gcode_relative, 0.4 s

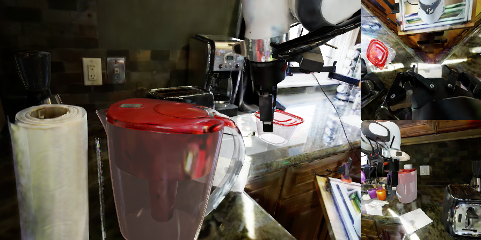R 318 9 184, -20 -24 -95, 1 97 -24, 88. Camera 340 609 392, 32 -88 -36, -93 -36 5

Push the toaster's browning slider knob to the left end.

G91 G1 X15.1 Y-36.5 Z1.0 A3.2 B0.0 C-10.0 S44.1
